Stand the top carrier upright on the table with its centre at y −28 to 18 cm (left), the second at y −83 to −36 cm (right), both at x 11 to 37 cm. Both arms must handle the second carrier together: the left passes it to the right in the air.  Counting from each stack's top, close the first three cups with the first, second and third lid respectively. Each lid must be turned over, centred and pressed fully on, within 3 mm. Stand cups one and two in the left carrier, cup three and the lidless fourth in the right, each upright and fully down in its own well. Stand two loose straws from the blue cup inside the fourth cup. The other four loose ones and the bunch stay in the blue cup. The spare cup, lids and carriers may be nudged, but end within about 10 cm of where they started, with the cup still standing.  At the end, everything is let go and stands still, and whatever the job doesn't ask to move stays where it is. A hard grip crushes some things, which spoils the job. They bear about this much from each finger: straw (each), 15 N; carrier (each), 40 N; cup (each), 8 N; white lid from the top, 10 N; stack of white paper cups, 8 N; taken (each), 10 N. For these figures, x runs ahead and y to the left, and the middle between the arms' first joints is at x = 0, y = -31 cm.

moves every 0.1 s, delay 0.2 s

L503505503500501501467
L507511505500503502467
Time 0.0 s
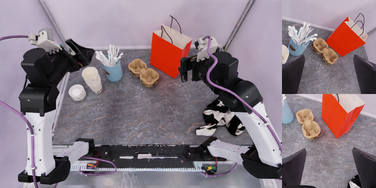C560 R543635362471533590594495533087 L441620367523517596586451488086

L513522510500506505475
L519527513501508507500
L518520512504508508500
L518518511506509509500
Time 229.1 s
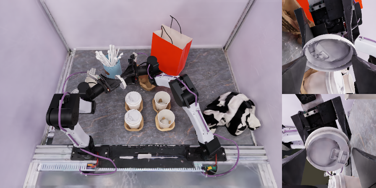C560 R464700389402494479492599509085 L463699385574499568530411467079

L500498500
hold
hold
hold
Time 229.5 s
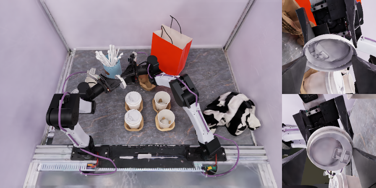C560 R464698389403494478491599510085 L463698385574499568530411466079

hold
hold
R500501501499500500489
R500500501499500500489
R500500501499500500491
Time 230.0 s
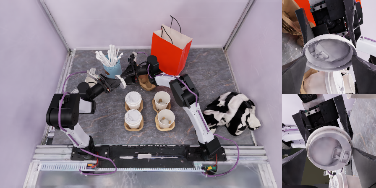C560 R464698389403494478492599509084 L463698385574498568530411465079

hold
hold
hold
R500500501500500500507 L500500500500500501487
L500501500500500501487
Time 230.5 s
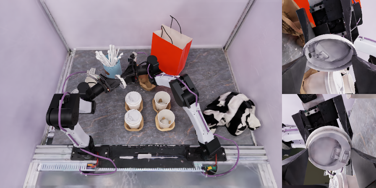C560 R464698389403494478492599509077 L463698385574498568530411465079

L500501500500500501489
hold
hold
hold
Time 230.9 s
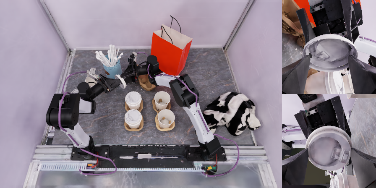C560 R464698389403494478492599508077 L463698385574498568530411466067

R500502500
R500502500
R500502500
R500502500
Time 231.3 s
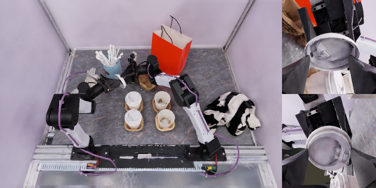C560 R464698389403494478492599509077 L463698385574499568530411466067

R502502502 L496500497
R505502504 L492500493
R511494503502500498500 L484500487499500499500
R518486502504500496500 L478501481
R523476493507500492500 L479501483496497501519
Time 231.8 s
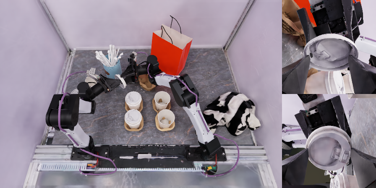C560 R464698389403494477492599509077 L463698385573498568531412465067

R529463487511500489500 L486498488495495503519
R526465485511500490500 L494499493494496503515
R528474478512499488500 L494500500491491506500
R530492473511499484500 L493503508486486507500
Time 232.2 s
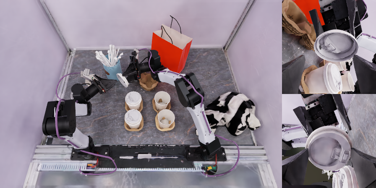C560 R469691388403501477498599515077 L457693382571498571533413464085

R534506470510500479500 L490498513484481509500
R537506468512501478500 L490491516485480511500
R540503467515501478500 L487494516484478512500
R541500467517500479500 L485501515481477512500
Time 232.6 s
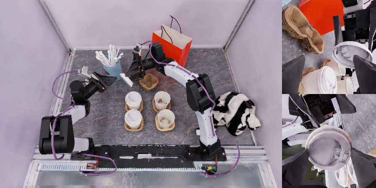C560 R475684380404516477510595528077 L456687383562505578542414472085

R541502467517500478500 L484505513479476512500
R541507467516500478500 L482503512480475512500
R541513466515500477500 L481500511481475512500
R542518465514500477500 L480498510482475513500
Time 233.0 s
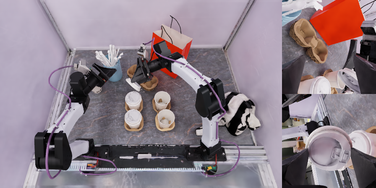C560 R485680372408537483526586544077 L455679388545518587555417488085

R542521465514500476500 L480497510483475513500
R540521465514499476500 L480497510483475513500
R539521465514499477500 L479500511483475513500
R539521466514499477500 L479505513482475513500
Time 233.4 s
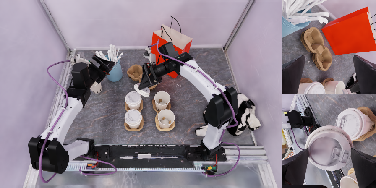C560 R496681363417555492542571557077 L452670390525531592564423509085

R540522467514500477500 L479507514482474513500
R540521468515500477500 L481507515482474513500
R540521470515501476500 L482507518483473512500
R540521471515501476500 L482508519484473512500
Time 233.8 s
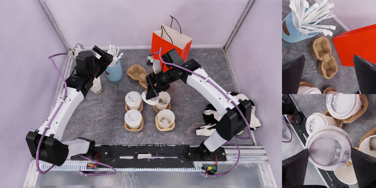C560 R505683353429570502552551568077 L450664394502542591569434529085

R541521472515502476500 L482512521484473512500
R542523473514502476500 L482515522485473513500
R542524475514503476500 L483517525485473513500
R538524479513503478500 L484520524486475513500
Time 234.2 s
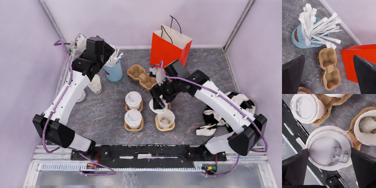C560 R515684343442580515559529575077 L448660402479551584568445550085

R530522487509503482500 L485521516488480511500
R523522494505504486500 L484524511490483510500
R517522499503505489500 L484523507491486508500
R514523499501504490500 L485519511494488506500
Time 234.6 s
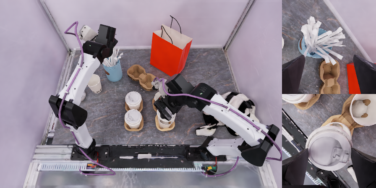C560 R522687335454585525560509579077 L446661411460555573562457566085

R511520498501503492500 L487519512494490505500
R507515499501503495500 L487521509495492505500
R506513500500503496500 L487520508496493504500
R504511500499503497500 L485519508497493503500
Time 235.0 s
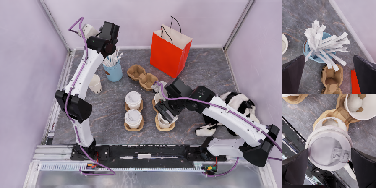C560 R525690335460587528562503579077 L445663413453556568559462571085

R503511501499503498500 L484520509497493503500
R503511501499503498500 L485521510497494503500
R503511501499503498500 L488521510497495503500
R502509501499503498500 L490520509497495503500
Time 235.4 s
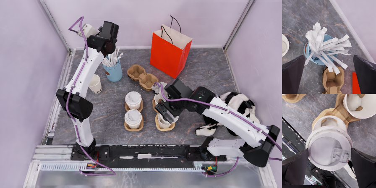C560 R526691334461588529562502579077 L443664414451556567558463573085

R501505502 L492520509497496503500
R499502502 L492520508497496503500
R499502501 L492519508497496503500
L492518507497496503500
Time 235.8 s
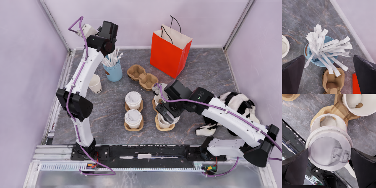C560 R527693334463589529564501577077 L443664415451556566557464573085

L492518507497496503500
L493517506498496502500
L495512504498497502500
L498505501
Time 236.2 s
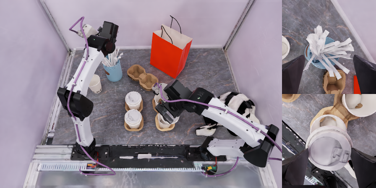C560 R527693335463588529564501577077 L441667416449557565557465575085

hold
L500497499
L500496499
L501496499
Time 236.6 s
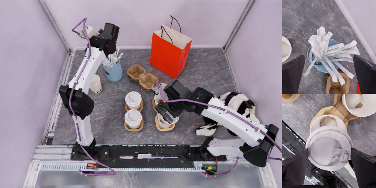C560 R527693335464589529564501577077 L440670417447557563556468576085

L501496499
L501496499
L501496499
L500497499
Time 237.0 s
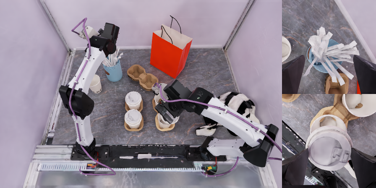C560 R527693335464589529564501577077 L440670417447557563556468577085

L500499498
hold
hold
R499502501 L497501500500501500460
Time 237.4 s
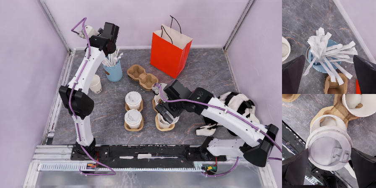C560 R527693335464589529564501577077 L440669417447556563555467576085

R498504502 L494502502500501500460
R495510505 L486504506500501500460
R491514508 L478505509500501500469
R490516509 L473505513501501500473
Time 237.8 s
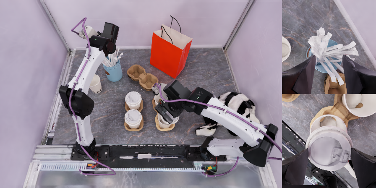C560 R527694335464589529564501577077 L440669417446557563555467577045

R489517510501500500500 L473504514501503499486
R491513508 L475502515502504498500
R493510506 L478501515503505498500
R495505505503500502500 L486498511503505498500
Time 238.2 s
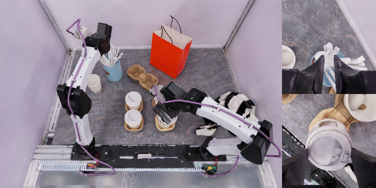C560 R525700336466590527564501577077 L430673420443557560553470579017

R497502504503500502500 L492500510503506499500
R497499504502500502500 L496500510503506499500
R498498503 L499500508503505499500
R499497503 L500501508503504498500
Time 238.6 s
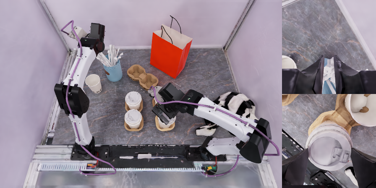C560 R524703337466590527564501577077 L424676423444557560553470579017

R499498503 L502503507503504498500
R499498502 L503506506502504499500
R499498502 L503507505502504499500
R500498502 L503505505502503499500
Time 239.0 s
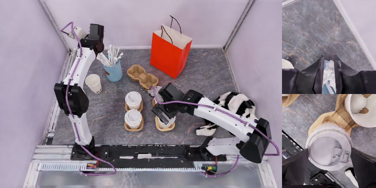C560 R523703337465590528564501577077 L424677425445557561554469578017

R500498502 L504503505502503499500
R501498501 L505502505502503499500
L505505504502503499500
L505506504501503499500
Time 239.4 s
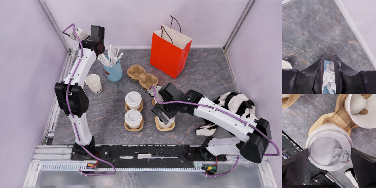C560 R523703337465589528564501577077 L424679426445557561554469578017

L505506503501503499500
L505501503502503499500
L505501503502503499500
L504501502501503499500
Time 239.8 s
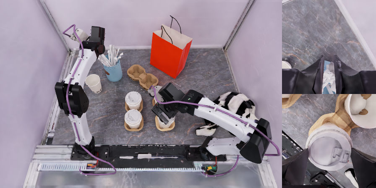C560 R523702337465589528564501577077 L424681426445556561554468578017

L504500502501503499500
L504499502501503499500
L504498501
L502497500
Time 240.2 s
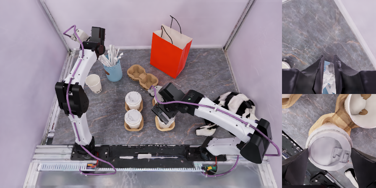C560 R523702337464589528564501577077 L424682427445556562555468577017

L501496499
L500496499
L500497499
L500498499
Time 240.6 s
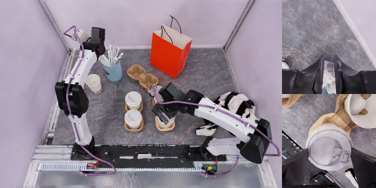C560 R523702337464589528564501577077 L425682427447556563556467576017

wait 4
R500502500
R500504500
R500508500
R499511500
R498509501
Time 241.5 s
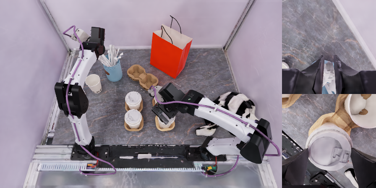C560 R523703337465589528564501577077 L425681427447556564556467576017

R497507502
R498508502
R499508501
R500510500
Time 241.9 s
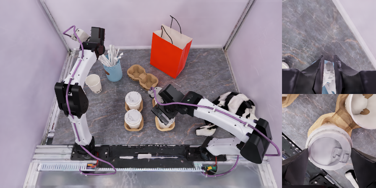C560 R523705337465589528564501577077 L425681427447556564556467576017

R501512499
R500511499
R502510498 L499500500500499500489
R503510497 L499500500500499500489
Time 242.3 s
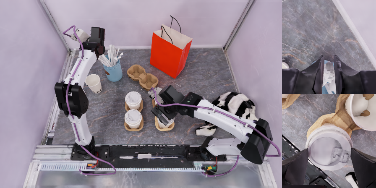C560 R523706337463588529564501577077 L425681427447556564556467576017

R503510497498501497500 L499500500500499500493
R503510497498501497500
R504510497498501497500
R504510498498501497500
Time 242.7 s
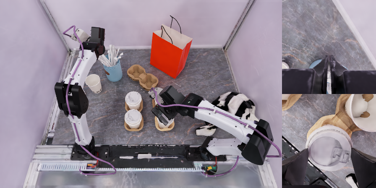C560 R523706338462588530564501577077 L425681427447556564556467576004

R504510498498501497500
R504510498498501497500
R504510497498501497500
R505510497498501497500
R505510497498501496500
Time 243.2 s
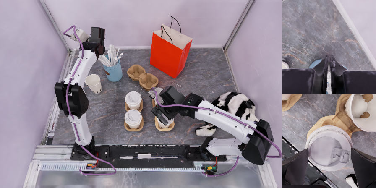C560 R522706338462587531564501577077 L425681427447556564556467576004

R504510497497501496500
R505510497497501496500
R504510497497501496500
R505510497497501496500
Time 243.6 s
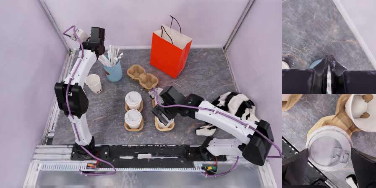C560 R522706338461587531564501577077 L425681426447556563556467576004

R504510497497501496500
R503506498497501496500 L500499501
R502502499497501496500 L499497501
R503502499497501496500 L497493501
R503502499497501496500 L497491501
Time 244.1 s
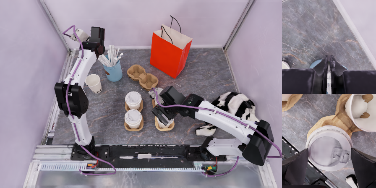C560 R522706338461587531564501577077 L425681426447556563556467576004

R503502499498501496500 L496491501
R503502498498501496500 L496496501
R503502499498501497500 L495499501
R503502499498501497500 L495500501
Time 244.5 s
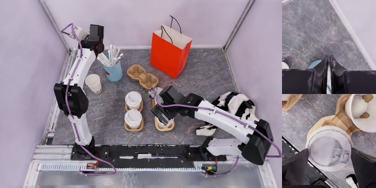C560 R522706338462587531564501577077 L424676427447555564555465576004

R503502499498501497500 L495499501497501500500
R503502498498501497500 L496501501497502500500
R503502498499501498514 L497505502497502500500
R503502499 L499510502496502500500
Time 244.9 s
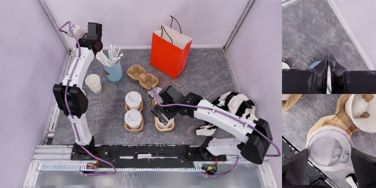C560 R522706338463588530564501577077 L423673426446554564555465576004

R502501499 L500510503496502499500
R500499499500500501496 L500510503497502499500
R500499499500500501495 L501511503497502499500
L501514504497502499500
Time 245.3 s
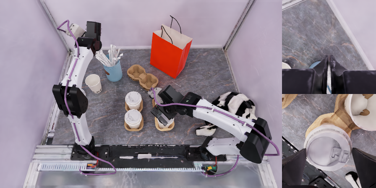C560 R523707338465589529564500577085 L422671426446554564555465576004

L501514504497502499500
L502514504497502499500
L502513503497502499500
L502509502
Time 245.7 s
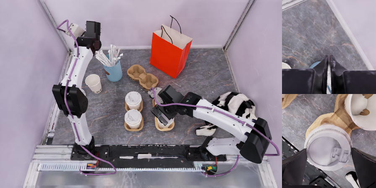C560 R523707338465589529565500576081 L422672426446555564555465576004

L502505501
hold
hold
hold
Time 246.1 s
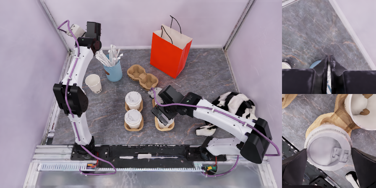C560 R523707337465589529565500576081 L422674427447557563556466576004

hold
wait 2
R499495500 L499498500501501501500
R499490500 L499496500501503501500
R500478501 L498492501503506501500
